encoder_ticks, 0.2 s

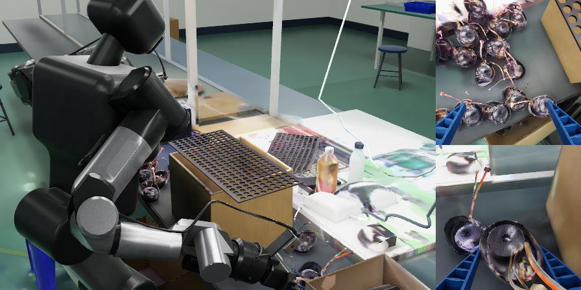R joints 48 -12 -25 -118 129 -14 73, 182 -511 76, 76 -40 -51, -46 -89 0, 70. L joints -17 72 6 -120 -94 -78 -82, 388 269 259, 41 -36 -84, -66 -75 1, 101. Camera -689 -1035 844, 68 63 -38, 68 -73 0
2595,1909,1765,704,3516,1893,2878,70,1856,2865,2114,681,976,1164,1110,101

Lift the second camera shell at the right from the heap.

2595,1909,1765,704,3516,1893,2878,29,1830,2908,2063,712,1031,1159,1151,101
